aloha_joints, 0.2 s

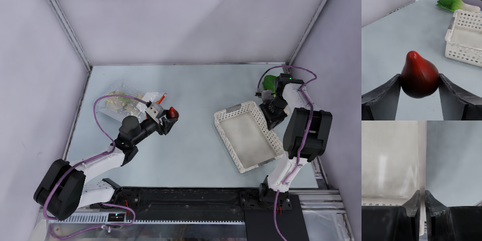R joints -10 106 80 -64 -5 -31, 304 -362 80, 2 8 -100, 36 -93 -7, 6. L joints -30 69 24 42 17 2, 298 73 192, 68 -73 -5, -73 -68 0, 49. Camera -171 9 958, 50 3 -86, 1 -100 -3
[-0.532, 1.211, 0.417, 0.729, 0.293, 0.026, 0.58, -0.168, 1.856, 1.395, -1.114, -0.087, -0.538, 0.07]

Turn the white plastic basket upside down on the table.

[-0.532, 1.211, 0.417, 0.729, 0.293, 0.026, 0.46, -0.167, 1.852, 1.437, -1.167, -0.084, -0.537, 0.00]
